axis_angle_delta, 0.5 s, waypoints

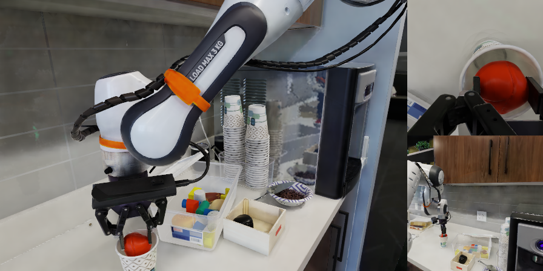R 543 322 121, 0 0 -100, 49 87 0, 49. Camera 113 550 488, 67 -69 -29, -72 -69 -3

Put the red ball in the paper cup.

position: -0.2 -0.1 -0.1; rotation: -0.21 0.80 0.56 0.2; gripper: 6.3
